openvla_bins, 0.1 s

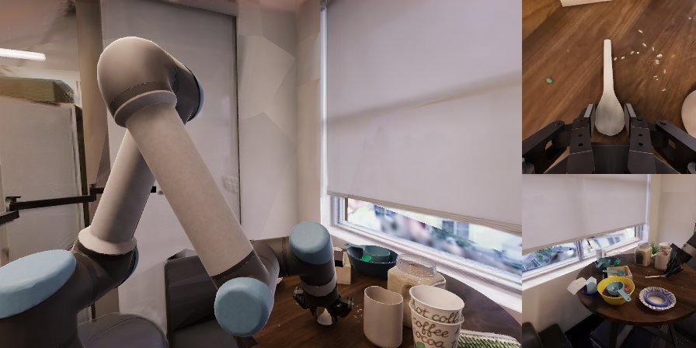R 158 345 629, 23 78 58, 92 2 -40, 33. Camera 414, -1 -100 -6

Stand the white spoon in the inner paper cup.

128 117 127 127 128 128 0
